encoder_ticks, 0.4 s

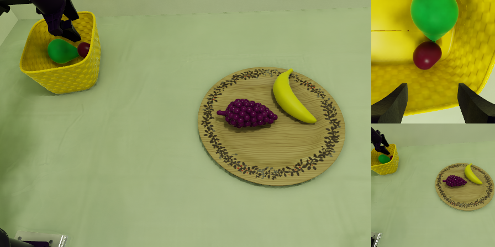R joints 5 130 -114 -8 63 -95, 521 20 115, 27 -10 -96, 94 23 24, 60. Camera -31 -333 511, 54 12 -83, 5 -99 -11
2107,3532,747,1957,2768,969,60

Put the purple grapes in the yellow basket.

2069,3416,845,1967,2775,1125,61
